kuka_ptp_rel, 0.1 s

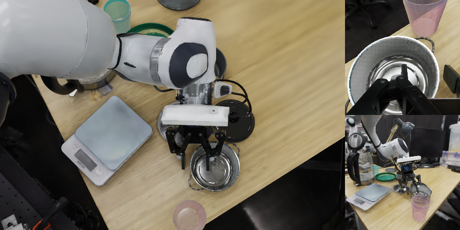R joints -8 46 -8 -96 -38 109 -28, 490 -303 43, -54 -55 -64, -61 78 -15, 55. Camera 339 -367 861, 24 22 -94, 68 -73 0

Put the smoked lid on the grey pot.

PTP_REL {A1 0.00, A2 -0.13, A3 0.08, A4 0.05, A5 0.01, A6 -0.22, A7 -0.06}
GRIP(54.5)
